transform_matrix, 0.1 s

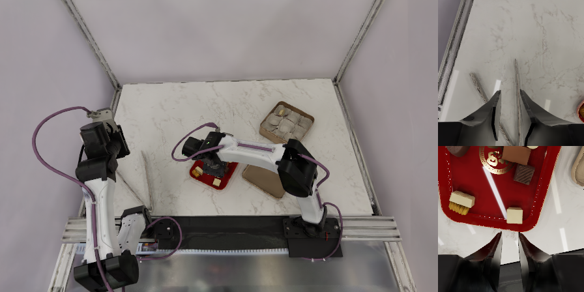R 190 43 94, 34 -8 -94, -31 -95 -4, 20. L 237 365 234, 79 20 -58, 25 -97 0, 23. Camera -190 -5 945, 50 4 -86, 0 -100 -4
right matrix: 0.888 -0.310 0.340 0.190 -0.303 -0.950 -0.075 0.043 0.346 -0.036 -0.937 0.094; gripper: 0.020
left matrix: 0.564 0.255 0.785 0.237 0.152 -0.967 0.204 0.365 0.811 0.004 -0.584 0.234; gripper: 0.023

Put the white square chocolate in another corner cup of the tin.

right matrix: 0.883 -0.343 0.320 0.188 -0.322 -0.939 -0.119 0.039 0.341 0.002 -0.940 0.087
left matrix: 0.564 0.255 0.785 0.237 0.152 -0.967 0.205 0.365 0.812 0.004 -0.584 0.234
